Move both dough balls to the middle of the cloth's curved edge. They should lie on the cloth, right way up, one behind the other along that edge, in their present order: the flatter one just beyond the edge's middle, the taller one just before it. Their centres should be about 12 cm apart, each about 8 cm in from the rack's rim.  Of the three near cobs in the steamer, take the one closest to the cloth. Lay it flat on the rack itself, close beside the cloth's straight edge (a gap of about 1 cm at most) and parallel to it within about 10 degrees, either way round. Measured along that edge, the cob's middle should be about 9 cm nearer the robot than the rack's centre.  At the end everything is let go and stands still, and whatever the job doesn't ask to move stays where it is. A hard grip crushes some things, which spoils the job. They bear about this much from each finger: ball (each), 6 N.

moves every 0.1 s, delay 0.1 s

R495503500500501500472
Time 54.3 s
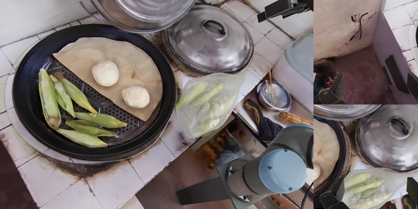C561 R595586372481588544592501539087 L352588273484587546594499535088

R490507499499502500472
R475517498498504500474
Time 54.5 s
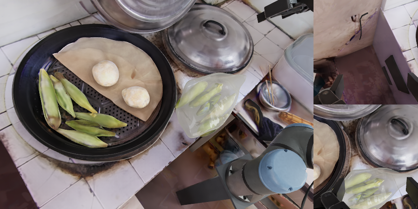C561 R594586372481588544592501539078 L352588273484587546594499535088

R464524498497506500491
R450534497497508500500
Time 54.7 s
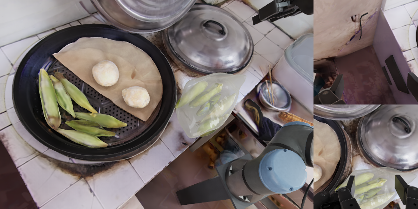C561 R590589372482589543593501536059 L352588273484587546594499535088

R444537497497509500500
R440541496496510499500
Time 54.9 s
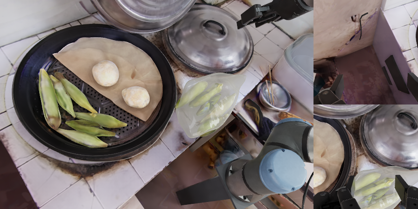C561 R581595371484589542595502531060 L352588273484587546594499535088

R439541497496510499500
R440541497496511499500
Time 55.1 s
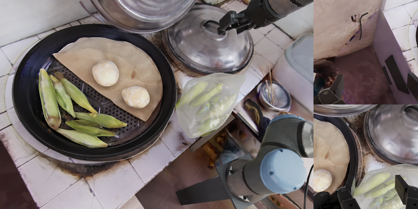C561 R570603370487590541597502525060 L352588273484587546594499535088

R439541496496510500500
R440541496496510500500
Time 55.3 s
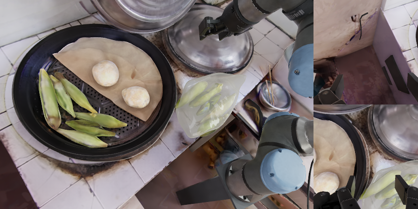C561 R559610370491591539598502518060 L352588273484587546594499535088

R439541496496510500500
R439540497496510500500
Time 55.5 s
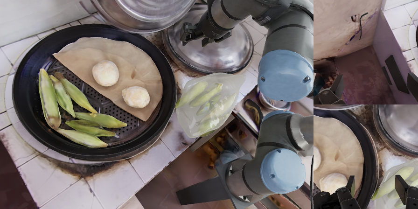C561 R548618369493593537599503512060 L352588273484587546594499535088

R439539497496510500500
R439540496496510500500
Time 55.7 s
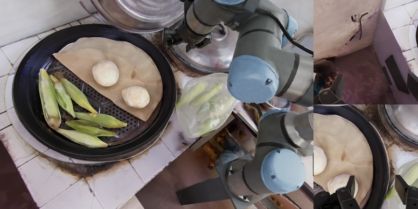C561 R537625368496593535600503506060 L352588273484587546594499535088

R439540496496511500500
R439540496496510500500
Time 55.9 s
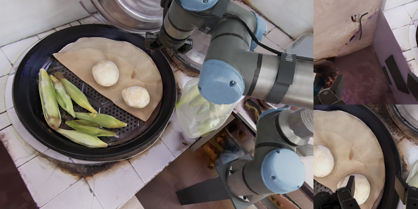C561 R526632368498594533600502499060 L352588273484587546594499535088

R439540496496510500500
R439541495496510500500
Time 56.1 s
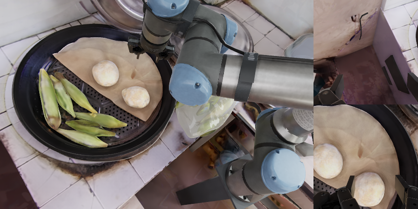C561 R515640367500595531600502493060 L352588273484587546594499535088

R438541496496511500500
R439540496496510500500
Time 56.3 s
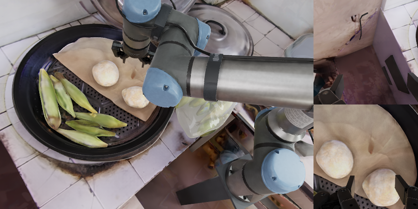C561 R504647366502596529599502486060 L352588273484587546594499535088

R439540496496510499500
R445537496496509499500
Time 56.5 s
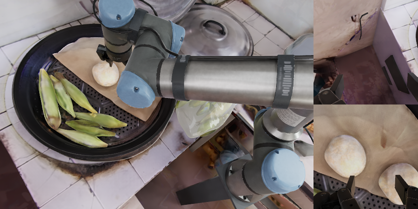C561 R493654366504596526598501480060 L352588273484587546594499535088

R451532497497508500500
R467522498498505500500
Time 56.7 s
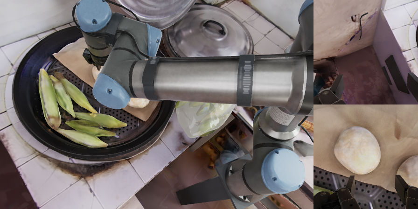C561 R483661365506597523597500474060 L352588273484587546594499535088

R478515498498504500500
R491506499
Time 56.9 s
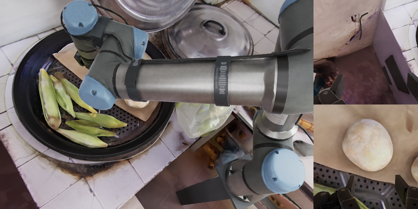C561 R477665365507597522596500471060 L352588273484587546594499535088

R496503499
hold
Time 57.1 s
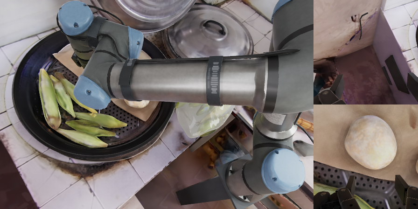C561 R476666364507598521595500470060 L352588273484587546594499535088

hold
R500506499
R501511498498499501500
R502526496496499502500
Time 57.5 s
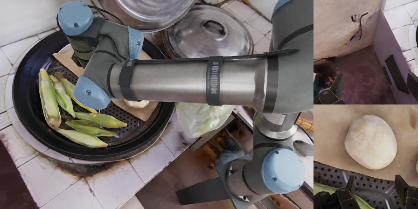C561 R476667364507598521595500470060 L352588273484587546594499535088

R504537494493499502500
R504541496494499501500
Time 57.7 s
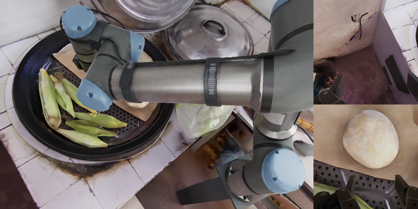C561 R476671363505598518596500471060 L352588273484587546594499535088

R504537498496499501500
R502532501
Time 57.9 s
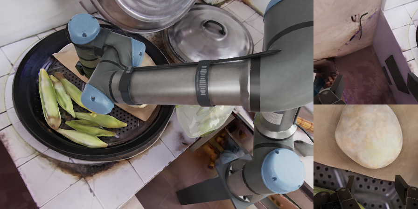C561 R476679362505599514596500471060 L352588273484587546594499535088

R502530503
R502520506
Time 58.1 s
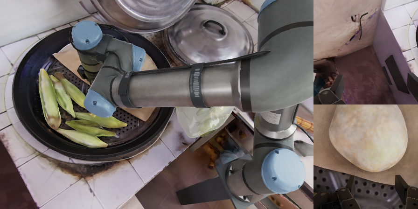C561 R477684363504599514596500471060 L352588273484587546594499535088

R504511509
R504503510
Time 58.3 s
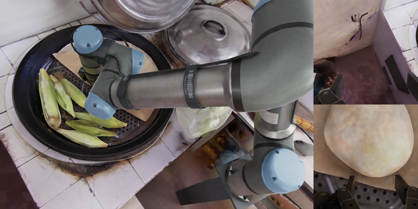C561 R477688364504599514596500471060 L352588273484587546594499535088

R504501511
R504500514
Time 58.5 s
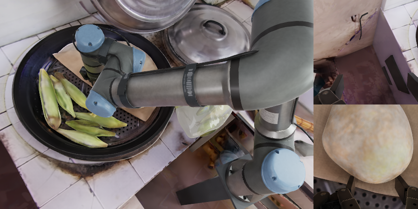C561 R478688365504599514596500471060 L352588273484587546594499535088

R505499518
R507499523
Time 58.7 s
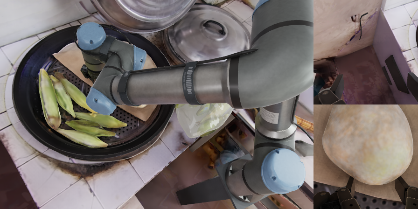C561 R479688368504599514596500471060 L352588273484587546594499535088

R508499526
R509499529
